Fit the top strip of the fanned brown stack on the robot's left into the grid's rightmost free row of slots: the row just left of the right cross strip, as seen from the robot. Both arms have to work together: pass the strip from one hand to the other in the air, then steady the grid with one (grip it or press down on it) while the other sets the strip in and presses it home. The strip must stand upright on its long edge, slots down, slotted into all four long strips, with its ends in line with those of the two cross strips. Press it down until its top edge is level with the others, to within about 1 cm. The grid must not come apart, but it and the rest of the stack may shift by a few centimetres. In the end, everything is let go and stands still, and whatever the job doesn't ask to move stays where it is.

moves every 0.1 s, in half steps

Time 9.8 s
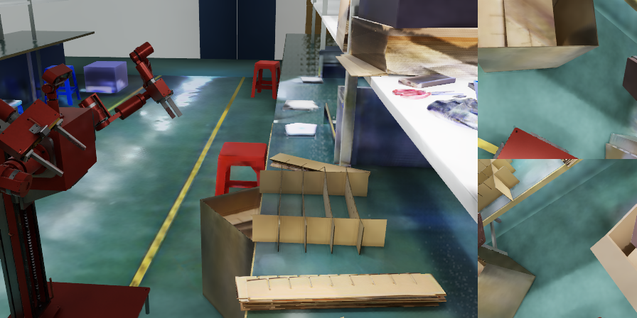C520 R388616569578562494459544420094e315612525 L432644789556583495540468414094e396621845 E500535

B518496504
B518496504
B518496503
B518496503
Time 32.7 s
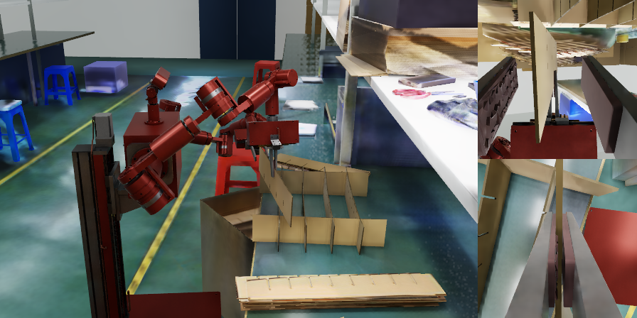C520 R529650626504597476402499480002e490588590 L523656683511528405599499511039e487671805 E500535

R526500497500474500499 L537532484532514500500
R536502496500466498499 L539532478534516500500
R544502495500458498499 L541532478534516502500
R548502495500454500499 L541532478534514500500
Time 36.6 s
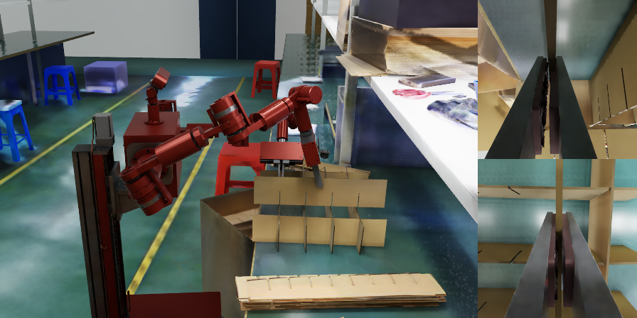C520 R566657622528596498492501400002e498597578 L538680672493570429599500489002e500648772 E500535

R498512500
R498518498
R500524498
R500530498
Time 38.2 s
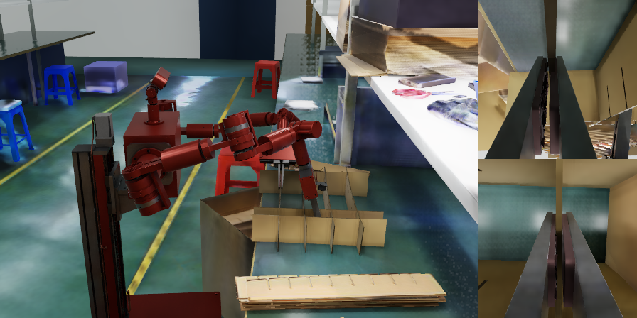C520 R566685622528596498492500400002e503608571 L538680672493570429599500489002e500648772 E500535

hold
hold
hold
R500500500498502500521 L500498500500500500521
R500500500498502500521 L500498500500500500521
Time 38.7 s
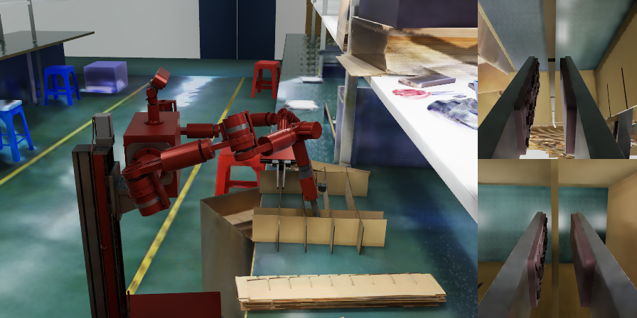C520 R566686622528596497491500400018e503608571 L538680672493570429599499489017e500648772 E500535

R498496500500500500514 L500494500500500500516
R500492500500500500506 L500492500500500500507
R498466500 L501466510
R494440500 L503440518
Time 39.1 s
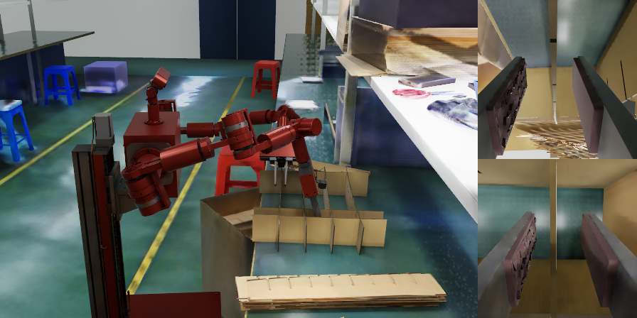C520 R565681621528596497491499400028e502606572 L538676674493571430599499488028e500645773 E500535

R494426502 L503424520
R494418502 L503418522
R494428502 L501430518
R494442502 L501442516
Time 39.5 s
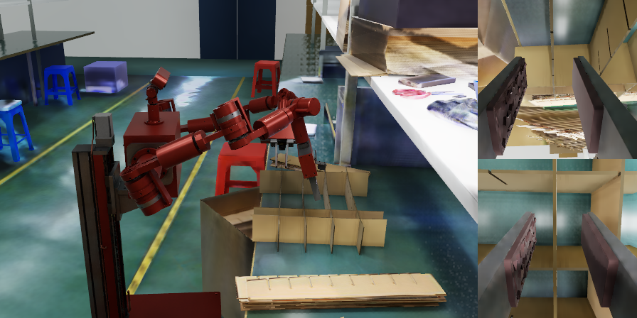C520 R564666621528596497491500400028e499600574 L539661678493571430599499489028e500636773 E500535

R496462502 L501460510
R498476502 L500476506
R498488502 L500490502
R498496502
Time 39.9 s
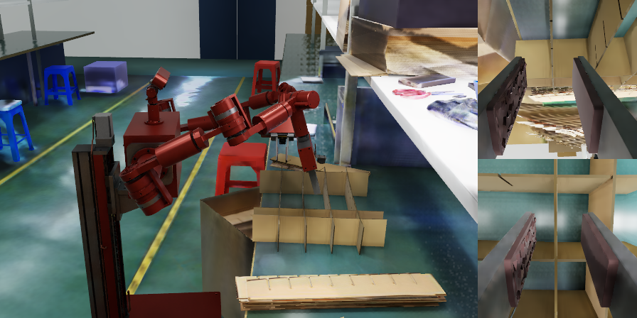C520 R564661622528596497491500400028e498598575 L539656679493571430599499489028e500633773 E500535

hold
hold
hold
hold
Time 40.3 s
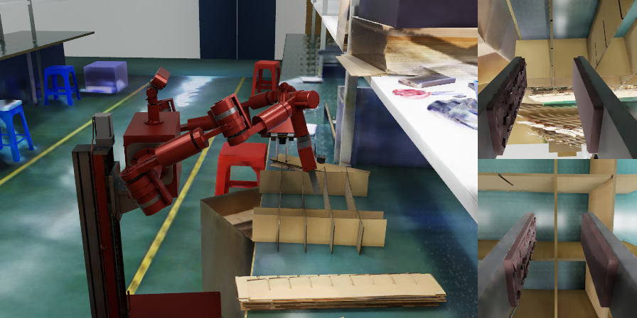C520 R563661622528596497491499400028e498598575 L539656679493571430599499489028e500633773 E500535

hold
hold
hold
hold
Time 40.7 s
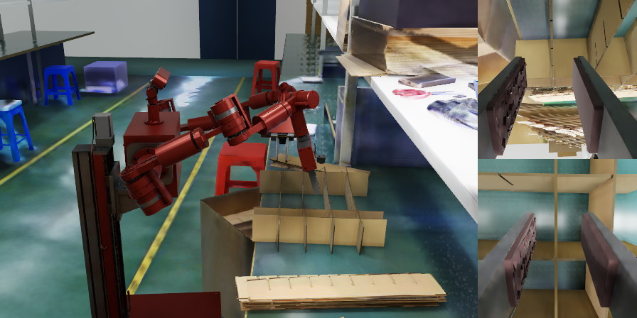C520 R563661622528596497491499400028e498598575 L539656679493571430599499489028e500633773 E500535

hold
hold
hold
hold
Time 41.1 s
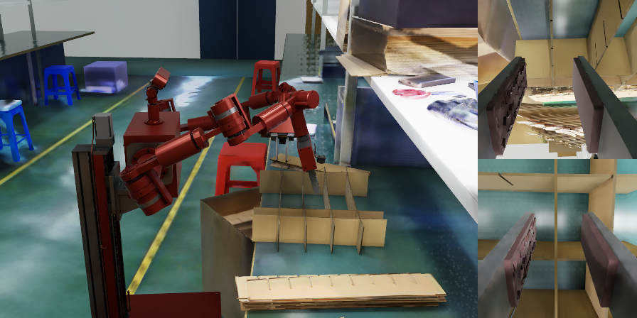C520 R563661622528596497491499400028e498598575 L539656679493571430599499489028e500633773 E500535

done
